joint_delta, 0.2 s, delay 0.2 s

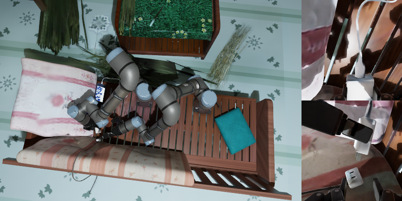R joints 38 -140 -98 37 81 93, -366 509 102, -45 82 -37, 18 -32 -93, 45. L joints 46 -98 -120 -56 115 116, -305 565 95, -23 -35 -91, 36 -90 26, 38. Camera -464 137 1750, 25 3 -97, 12 -99 0

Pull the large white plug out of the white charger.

R497530447523489506489 L511505499499484567463
